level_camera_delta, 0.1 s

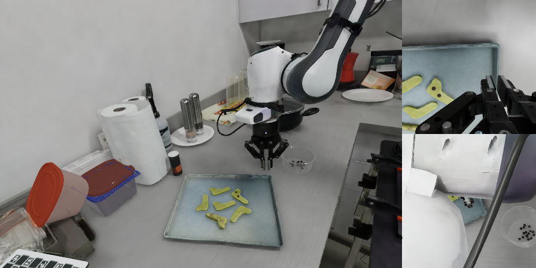R 154 406 527, 1 100 -8, 97 -3 -23, 12. Camera 488, -6 45 89, 99 13 0

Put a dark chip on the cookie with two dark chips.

R546489516495480499499
